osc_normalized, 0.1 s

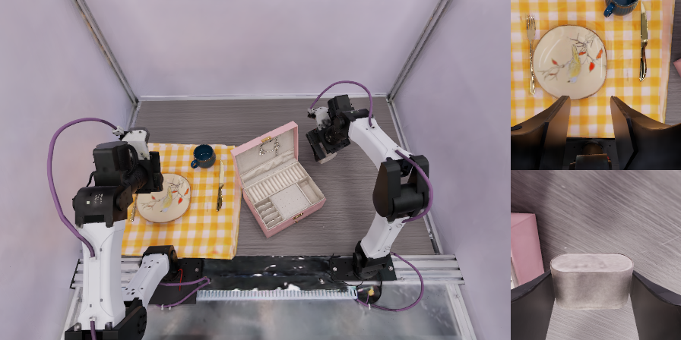R 380 -217 110, 32 21 -92, 51 -86 -1, 69. L 195 309 284, 74 0 -68, 0 -100 0, 40. Camera -168 20 947, 50 1 -87, 0 -100 -1

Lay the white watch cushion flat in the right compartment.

[-0.085, 0.024, 0.020, 0.008, -0.002, 0.230, -0.35, 0.000, 0.000, 0.000, 0.000, 0.000, 0.000, 0.08]
